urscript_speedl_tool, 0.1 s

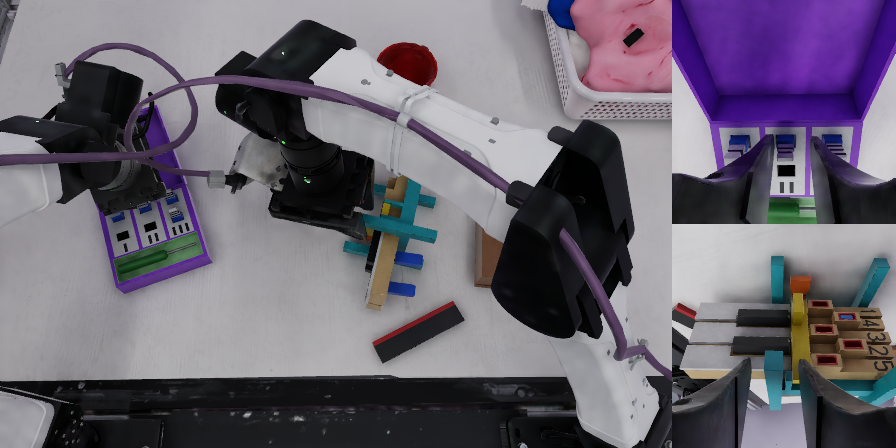R 31 588 263, 12 99 -4, 24 1 97, 36. L -258 643 321, -17 88 44, 93 -1 37, 27. Camera 699, 1 92 40, 100 -1 0

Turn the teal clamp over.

speedl(in_tool([-0.006, -0.003, -0.018, 0.03, 0.02, -0.01]), a=5) # right
rq_move(151) # right
speedl(in_tool([0.012, 0.003, -0.020, 0.01, 0.03, 0.00]), a=5) # left
rq_move(175) # left
